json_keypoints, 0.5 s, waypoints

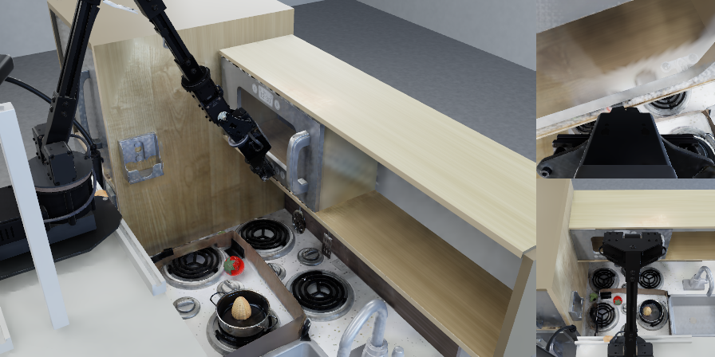R 339 -13 255, 52 -4 -85, -29 -95 -13, 0. Camera -126 -764 810, 45 71 -54, 85 -53 0
{"arm": {"points": [276.9, -8.3, 357.2, 342.3, -4.0, 256.2, 336.4, -22.9, 253.6]}}

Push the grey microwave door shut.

{"arm": {"points": [245.1, -4.2, 343.3, 305.0, 8.1, 238.5, 294.8, -25.1, 234.6]}}
